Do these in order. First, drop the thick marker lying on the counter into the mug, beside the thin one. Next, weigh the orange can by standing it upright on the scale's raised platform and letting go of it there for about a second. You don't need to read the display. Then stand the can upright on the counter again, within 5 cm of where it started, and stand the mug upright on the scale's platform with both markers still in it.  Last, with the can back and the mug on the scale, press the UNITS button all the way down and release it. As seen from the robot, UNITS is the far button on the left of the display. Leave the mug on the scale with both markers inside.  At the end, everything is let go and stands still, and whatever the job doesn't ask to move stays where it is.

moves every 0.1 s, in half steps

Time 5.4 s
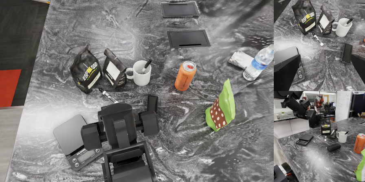C560 R488627301482565574597502523087

R498502504
R494504518499496496500
R487512537495494491500
R480522558493490485500
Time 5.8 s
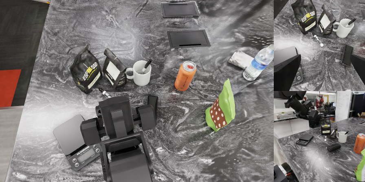C560 R487629306482567572597499526086

R475532573490488482500
R471546584489486481500
R466558591489484478500
R463574593488482476500
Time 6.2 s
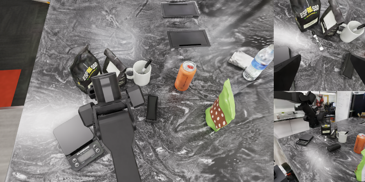C560 R481640323485575564592488537086

R460586593488480476500
R461596587486480477500
R463600578488480479500
R467600567489482481500
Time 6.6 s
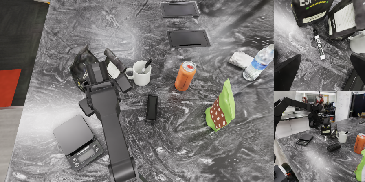C560 R474660339488583555583478551086

R469596554490484482500
R476584543493486485500
R483564530494488489500
R490536516498492494500
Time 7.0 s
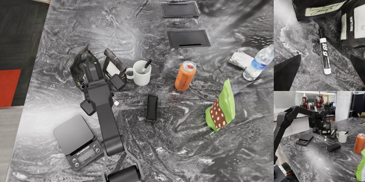C560 R469676346491587549576474560086

R498514507
hold
hold
hold
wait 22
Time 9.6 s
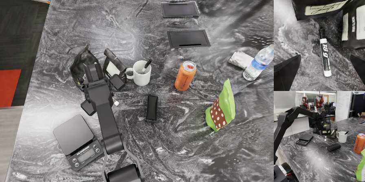C560 R469677347491587549575473560086

R498506504500502500460
R501516510499502498460
R499522514497500500462
R499522514498500501483
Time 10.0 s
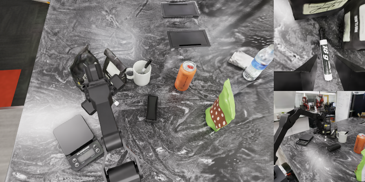C560 R469680348492587548575474560031

R497520513500500500505
R497522513
R496522514
R497522513
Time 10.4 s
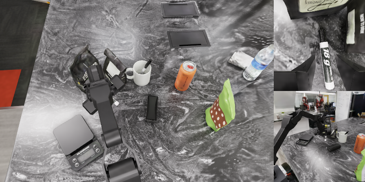C560 R469685351492587548576474560034

R499520511
R499518511
R499514511
R499514508
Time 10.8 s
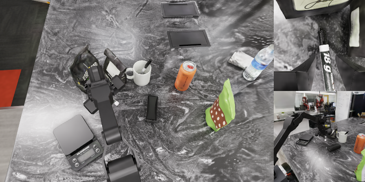C560 R469688353492587548576474560034

R498510504
R500506503
R500504503500500500475
R500502503500500500475
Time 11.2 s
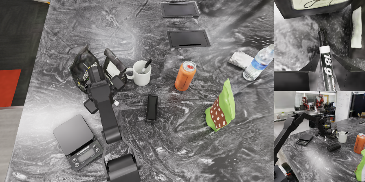C560 R469689353492587548576473560017

R500500500500500500489
R497500500501500502495
R500502500498500501495
R500500500500500500495
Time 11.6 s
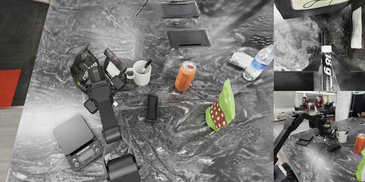C560 R469689354492587548576473560014

R502488490500500500504
R505480481
R510464468503500503500
R512452459505502503500
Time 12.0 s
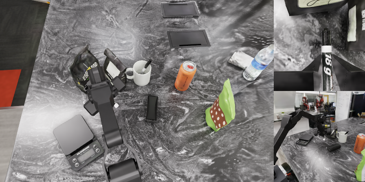C560 R470684349492587549576473560014

R513448453516506510500
R514448454526510515500
R513448456531510518500
R513446456531510518500
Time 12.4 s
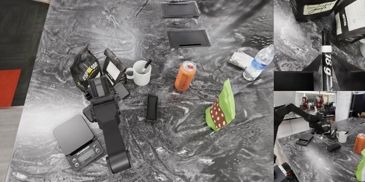C560 R473674340487576564582472550014

R514448457531510518500
R513448456531512518500
R511452460528510518500
R510458465523508515500
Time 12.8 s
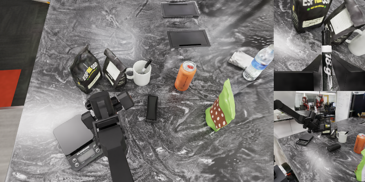C560 R475664332484559579588473538014

R506476482512504508500
R503492495
hold
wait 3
R499498506503502500500
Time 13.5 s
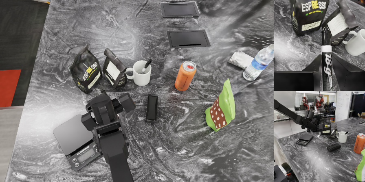C560 R475661331483556581589474536014

R506490526508504506500
R512482552516508513500
R523472575523512518500
R530466589529512520500
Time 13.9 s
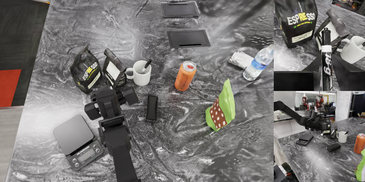C560 R478658342485544588594478527014

R541462599535514523500
R553460601538514523500
R564460595539514525500
R572462586539514522500
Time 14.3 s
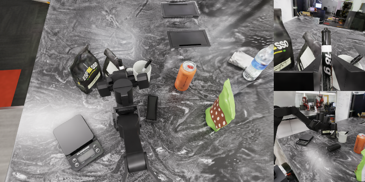C560 R490651362489518598599489513014

R574466574541512521500
R575468559540510516500
R569476542534508513500
R561482530527506511500
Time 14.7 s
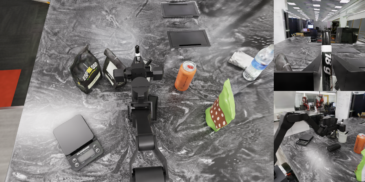C560 R504646374496492600600498503014

R545486520522504508500
R527494511514502504500
R509500505
R501498502
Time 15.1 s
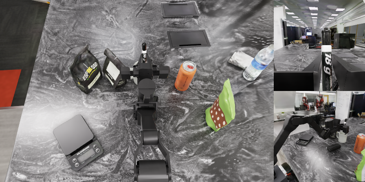C560 R509645376498483599600500502014

hold
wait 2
R499510498
R499520496
R499528496
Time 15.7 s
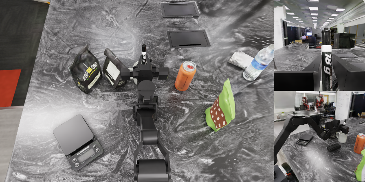C560 R509647375498483599600500502014

R499530496
R500528497
R500528497
R500528497
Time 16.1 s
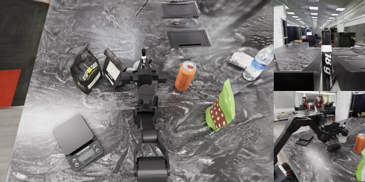C560 R509652375498483598600500502014

R497530497
R499530498
R500534497
R502536499
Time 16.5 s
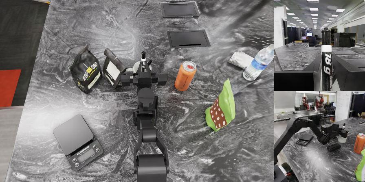C560 R509656374498483599600500502014

R500530500
R500508500
R500508500
R500506500498500501522
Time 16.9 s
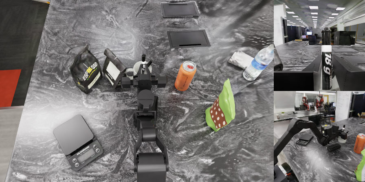C560 R509659374498483599600500502018

R500504500498500501522
R500502500500500500514
hold
hold
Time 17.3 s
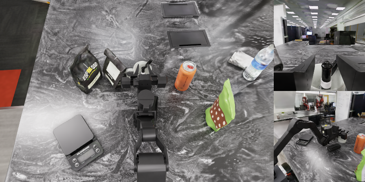C560 R509659374498484599600501502036

hold
R498488494
R500474487
R501454479
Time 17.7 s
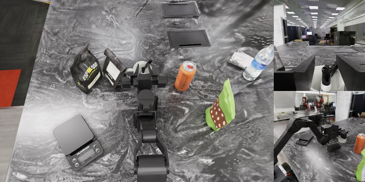C560 R509656372498484599600501502036

R500438472
R501422463488504502521
R501410457477510504521
R501408455473512505529
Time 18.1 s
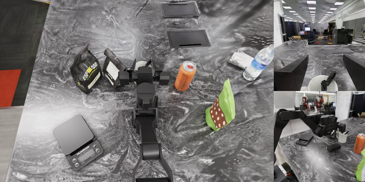C560 R509639365502493600600502498064

R504412458471514506516
R503430466475510505518
R501446473481508503508
R500476487490504501506
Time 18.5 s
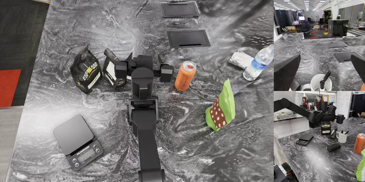C560 R509626359508509599600504491087

R500492497
hold
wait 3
R518512503497502500500
R569546511483508498500
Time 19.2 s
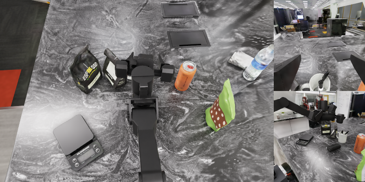C560 R512627360510511599599503489086

R631586513466516500500
R673612505453520503500
R679616487453520506500
R652602473461518509500
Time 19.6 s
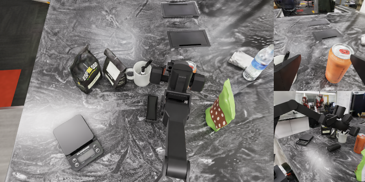C560 R545648358522540589597501475086

R599568475474512509500
R539526488488504505500
R506504498
hold
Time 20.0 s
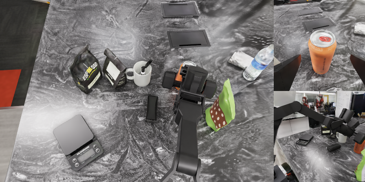C560 R553654356524548584596502472086

hold
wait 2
R501506507
R503512516
R502516522
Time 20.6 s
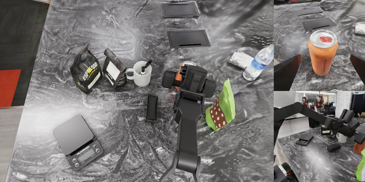C560 R554656358524548584596502472086

R502516522
R504514520
R504514520
R505516519
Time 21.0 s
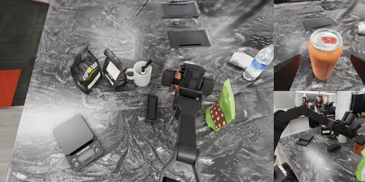C560 R554659362523548585596502473086

R504514520
R504518520
R507514520
R505514519
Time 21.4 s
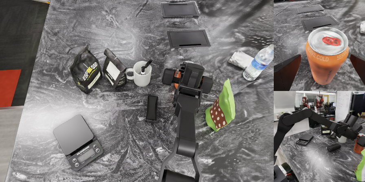C560 R555662365523548585596502473086

R506514516
R503514513
R505510512
R502504509
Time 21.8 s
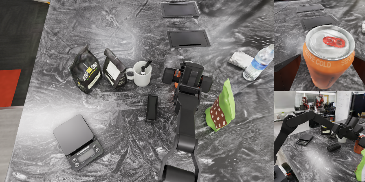C560 R556665368523548584596502473086

R502504506
R500504503500500500462
R501502502500500500462
R500500500500500500477
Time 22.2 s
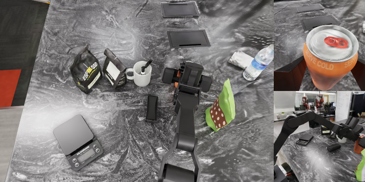C560 R556665369523548585596502473062

R500500500500500500486
R500500500500500500486
R500500500500500500486
R498490491
R496478483
R492462468
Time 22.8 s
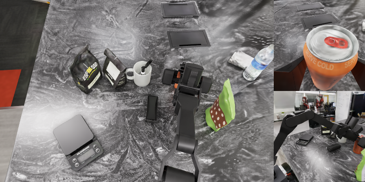C560 R555665366523550584596502473062

R488444461
R489442462
R492446468
R495468481
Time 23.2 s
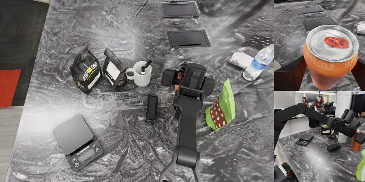C560 R553656359523549584596502473062

R496484495
R500490500
R501490502
R501490502
R501488502
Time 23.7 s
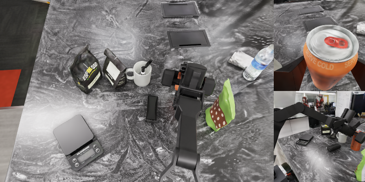C560 R553655359523549584596502473062

R500492500
R498494501
hold
hold
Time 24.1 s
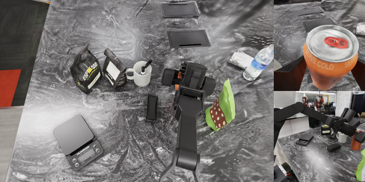C560 R553654359523549584596502473062

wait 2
R486500502500498500490
R443498503498490501490
R385496502498478501490
R331492497500468500490
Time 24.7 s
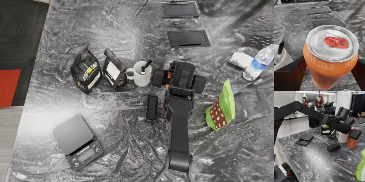C560 R538653359515549586598501482062

R290492482500460500490
R266494460500456500490
R256496435500452500490
R256498409500448500490
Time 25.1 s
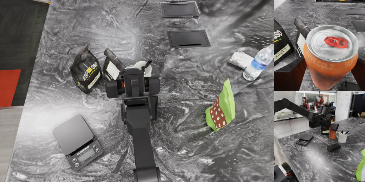C560 R491652349487549586599502514062

R272498388501448502490
R292502372500450500490
R322506364500452500490
R354508369500458500490
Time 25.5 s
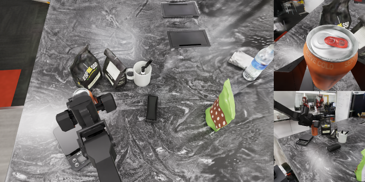C560 R451651323458549577588502547062

R391508385500466500490
R423506408500474500490
R458502444500484500490
R485502479
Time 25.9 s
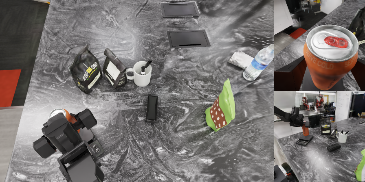C560 R438652307446549569579502561062

hold
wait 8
R500504500
R498508501
R500514500
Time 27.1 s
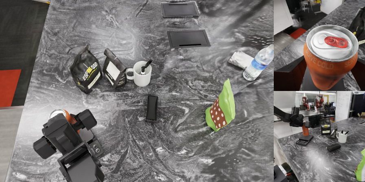C560 R438653307446548569579502561062

R500512500
R500510500
R500508503
R498508501
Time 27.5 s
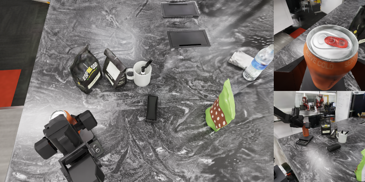C560 R438655307446548569579502561062

R500510500
R500512500
R501508502
R501508502
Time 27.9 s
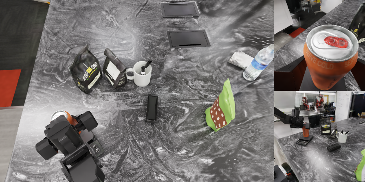C560 R438656307446548569579502561062

R501508502
R501510502
R500508500
R500508500
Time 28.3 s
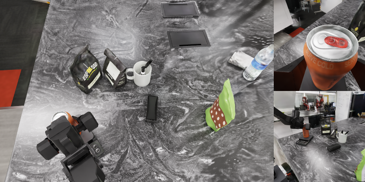C560 R438658307446548569579502561062

R500504500498500501525
R500504500497500500525
R501502502500502500519
R502508499
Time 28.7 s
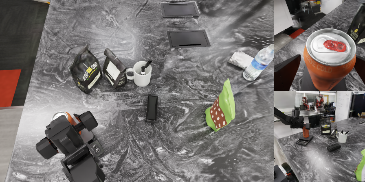C560 R438657308446547570580502561086

R502508499
R503506500
hold
hold
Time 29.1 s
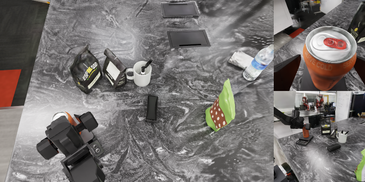C560 R438657308446548569580502560086

hold
hold
hold
hold
hold
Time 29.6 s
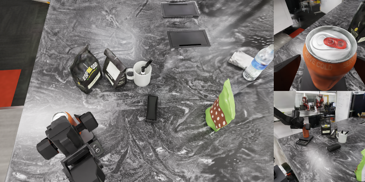C560 R438658308446548569580502560086

hold
hold
hold
hold
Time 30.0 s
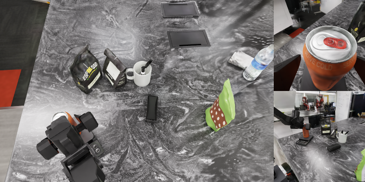C560 R438658308446548569580502560086

hold
R500500500500500500462
R499500498500498500462
R500500500500500500477
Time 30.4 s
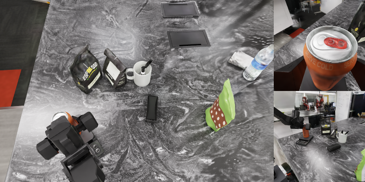C560 R438658307446548569580502560062

R500502500499500498486
R500500500500500500486
R500500500500500500486
R500488500
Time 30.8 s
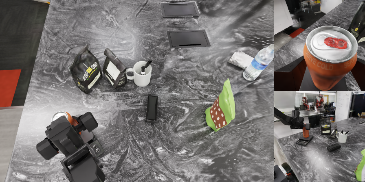C560 R438658307446548569580502560062

R500472500
R499448498
R500426500
R500424500
